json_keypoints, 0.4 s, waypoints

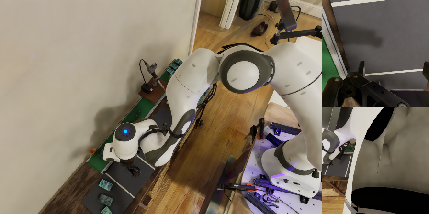R 554 340 79, 4 17 -98, -98 20 0, 88. Camera 311 430 993, 27 -43 -86, -85 -53 0
{"arm": {"points": [549.5, 319.7, 197.6, 606.8, 329.3, 79.5, 501.0, 350.9, 79.3]}}

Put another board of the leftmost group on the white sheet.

{"arm": {"points": [571.8, 480.2, 173.4, 619.9, 511.5, 55.0, 514.2, 489.3, 55.5]}}
